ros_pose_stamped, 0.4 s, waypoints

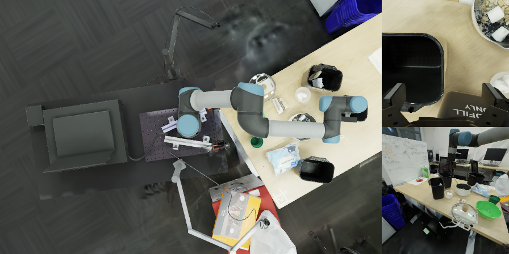R 807 93 239, 10 -1 -99, -99 7 -10, 85. Camera 47 4 1987, -2 -1 -100, 100 0 -2
pose: {position: {x: 0.8072, y: 0.0930, z: 0.2386}, orientation: {x: -0.680, y: 0.731, z: -0.038, w: 0.036}}
gripper: {position: 0.0846}

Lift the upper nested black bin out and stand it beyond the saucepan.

pose: {position: {x: 0.8070, y: 0.0921, z: 0.2455}, orientation: {x: -0.680, y: 0.731, z: -0.040, w: 0.039}}
gripper: {position: 0.0850}
